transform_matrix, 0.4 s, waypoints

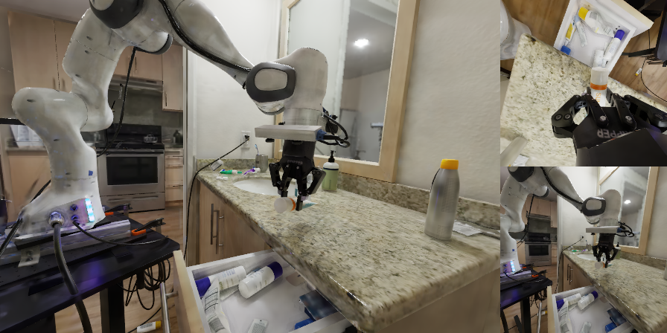R 603 248 74, -3 -8 -100, -100 4 2, 38. Camera 812 -218 229, -58 81 -14, 81 59 4
matrix: -0.040 -0.999 -0.027 0.603 -0.996 0.042 -0.079 0.248 0.080 0.024 -0.997 0.074; gripper: 0.038

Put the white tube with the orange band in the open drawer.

matrix: -0.404 -0.910 -0.092 0.578 -0.892 0.414 -0.179 0.093 0.201 0.010 -0.979 0.073; gripper: 0.000
